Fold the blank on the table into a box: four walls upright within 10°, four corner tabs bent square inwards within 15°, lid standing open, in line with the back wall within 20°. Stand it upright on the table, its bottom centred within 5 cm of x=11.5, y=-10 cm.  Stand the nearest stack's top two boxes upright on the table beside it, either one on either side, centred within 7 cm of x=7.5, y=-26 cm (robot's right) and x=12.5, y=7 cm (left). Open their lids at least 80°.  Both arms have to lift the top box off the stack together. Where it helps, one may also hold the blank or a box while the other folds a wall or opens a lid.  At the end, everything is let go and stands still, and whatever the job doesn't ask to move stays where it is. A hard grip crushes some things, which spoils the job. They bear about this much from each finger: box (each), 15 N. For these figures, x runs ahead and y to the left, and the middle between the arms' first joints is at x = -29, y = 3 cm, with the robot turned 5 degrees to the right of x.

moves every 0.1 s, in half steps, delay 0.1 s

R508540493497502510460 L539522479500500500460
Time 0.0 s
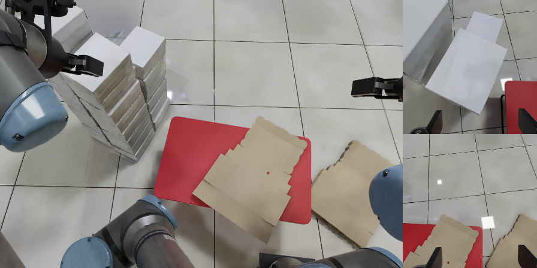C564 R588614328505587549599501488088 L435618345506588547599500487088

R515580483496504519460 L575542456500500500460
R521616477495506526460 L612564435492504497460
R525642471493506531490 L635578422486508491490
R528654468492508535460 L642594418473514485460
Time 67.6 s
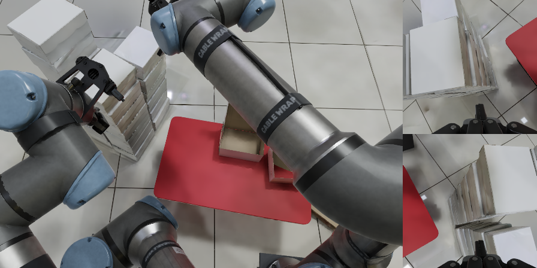C564 R468641380454588492425466557001 L434641335495588547575534443000

R402502551500488500500 L416500537500488500500
R444502528500494500500 L450498521500494500500
R473502513 L474498510
R487502505 L487498505
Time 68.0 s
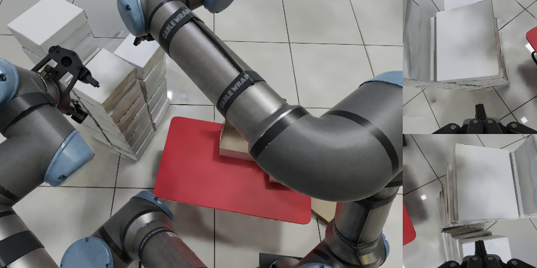C564 R457641386454588490423466554001 L424641339493588546577534447000

R494500502 L494498502
hold
hold
hold
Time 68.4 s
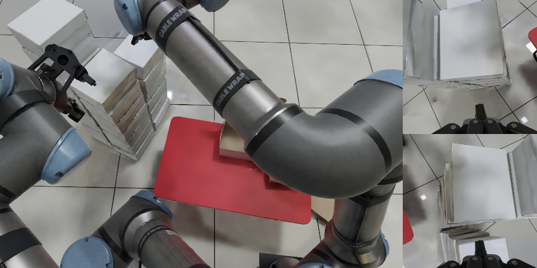C564 R456641387454588490423466553001 L423641340493588546577534447000

hold
R488532502 L499532513
R472562506500498500500 L494564530500498500500
R459594509500496500500 L491594542
R449616511 L488616552500496500500
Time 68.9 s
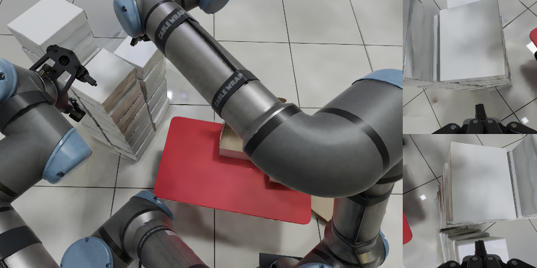C564 R454645387454588490422466553001 L423645342493588546578534447000

R447624501500494500500 L496624555500494500500
R448630492 L503630557500494500500
R457600484 L508600548
R469570480 L513570538
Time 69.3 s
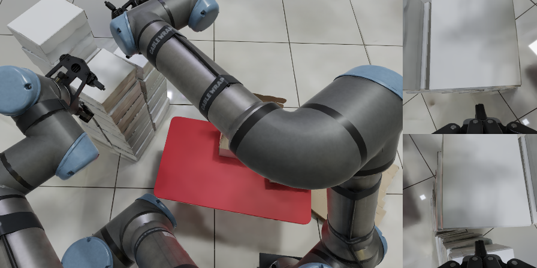C564 R447659387454588489421466552001 L422659349492588546579534449000

R478540481 L513540527
R485522484 L512522519
R491512488 L509512512
R495506493 L507506506
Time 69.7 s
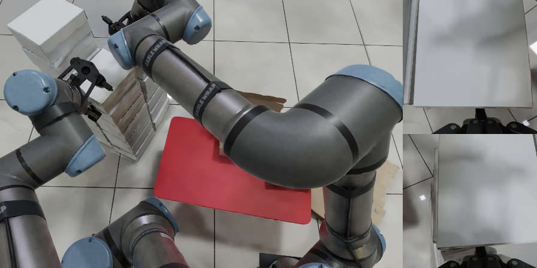C564 R445664385454588489421466551001 L423663352491588546579534449000

R499502496 L503504503
R499500496 L503504501
R499500496
R499500496
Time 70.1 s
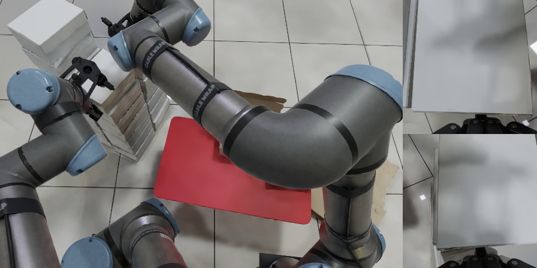C564 R445664385455588489421466551001 L423664353491588546579535449000

R499500496
R499500496
R499500496
R499500496
R499500496
R499500496
R499500496
R498486494 L502488499
R498472494 L502474499
R537458469500508500500 L531460480499510498500
R572444442500516500500 L558448461500518500500
R614454407500536500500 L581458443500538500500
R647470381500554500500 L596470433500556500500
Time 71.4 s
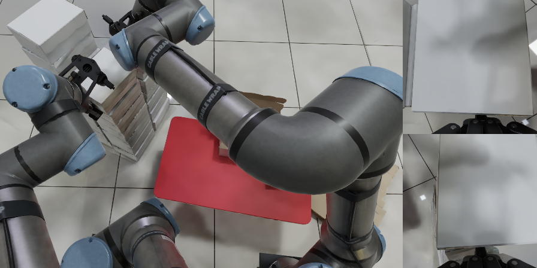C564 R448660383455589490423466554001 L426660351493588546577534447000

R663486360500568500500 L604486430500570500500
R671498348501576502500 L608498430501578497500
R672516346501580502500 L613518437501582497500
R670532347501582502500 L616532445501582497500
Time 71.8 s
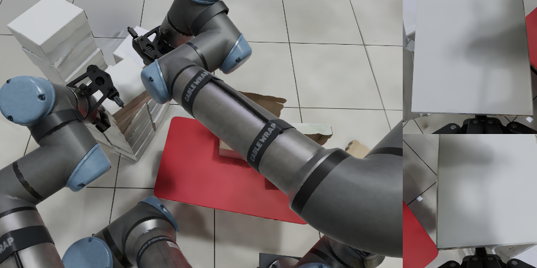C564 R467658368454589502439467572001 L437657342504589546561534428000

R663556356501582502500 L617558459501584497500
R656578365501584502500 L618578472501584497500
R645598376501584502500 L618596484501584497500
R636610386501584502500 L618610495501586497500
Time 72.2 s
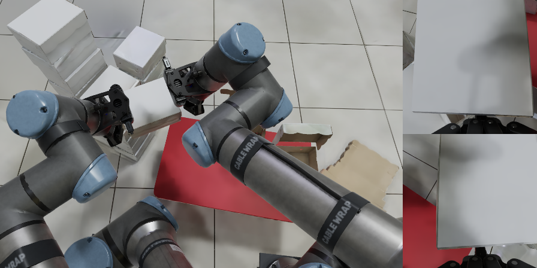C564 R489665349459589520471466589001 L452665337522589541529534411000

R618626395501584502500 L611626504501586497500
R601636401501584502500 L603640512499586498500
R572650414501582502500 L584654519499584498500
R548660424501580504500 L568666525499582498500
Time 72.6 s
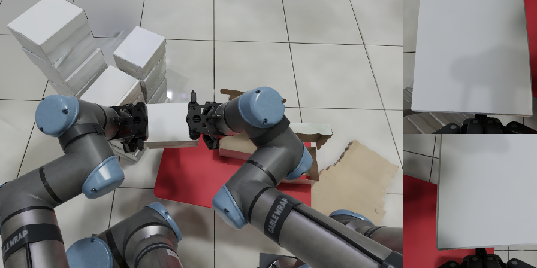C564 R503681336468589533503467594001 L464680338535589531496534406000

R529668446501560504500 L547676521499560498500
R515672466503540503500 L531682514499542498500
R508650482503522501500 L519658504499524498500
R505626490503510501500 L512632498499512498500
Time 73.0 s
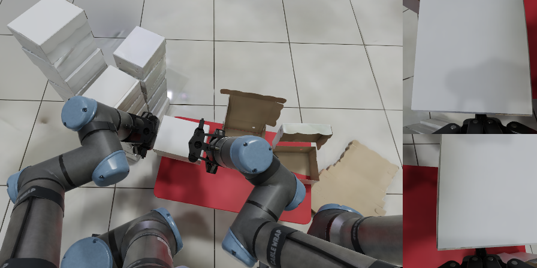C564 R506701330476589540526466590001 L469700341541588521474534410000

R504584494 L509590495
R503552497 L508556493
R502526499 L507530495
R500512500 L505516496
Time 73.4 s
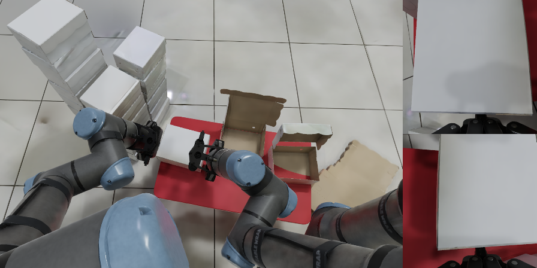C564 R507711329477588541528466590001 L470710341542588521472534410000

R500504500 L505508496
L505504496
L505502496
L505502496
